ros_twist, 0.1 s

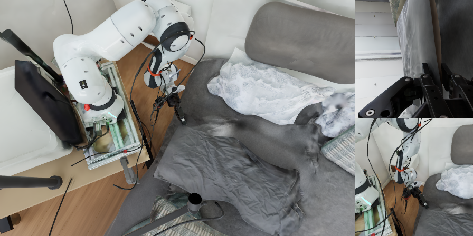R 318 -176 137, 5 -98 -19, -3 19 -98, 21. Camera 167 -456 1215, 11 28 -95, 93 -37 0

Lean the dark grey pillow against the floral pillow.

twist: {linear: {x: 0.010, y: -0.015, z: 0.144}, angular: {x: 0.07, y: 0.02, z: -0.02}}
gripper: {position: 0.000}
